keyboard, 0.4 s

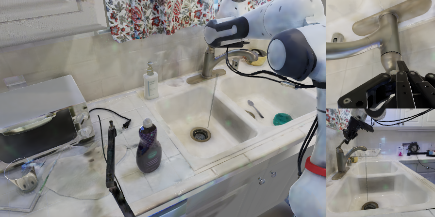R 251 521 1103, -3 82 57, -100 -1 -5, 0. Camera 957, 0 64 77, 100 0 0

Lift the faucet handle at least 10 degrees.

> r13 w11 x1
